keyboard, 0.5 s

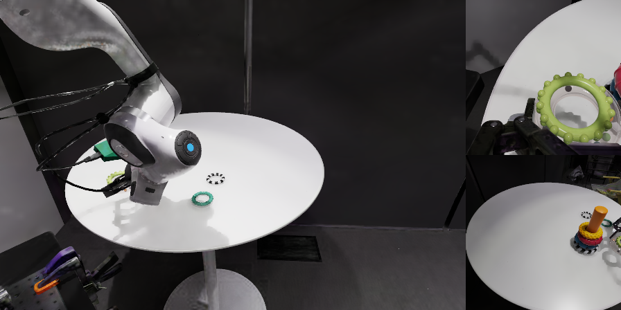R -314 440 622, -67 57 48, 57 -2 82, 83. Camera 518, -1 50 87, 100 1 0

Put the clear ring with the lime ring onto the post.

> d5 r108 w20 x14
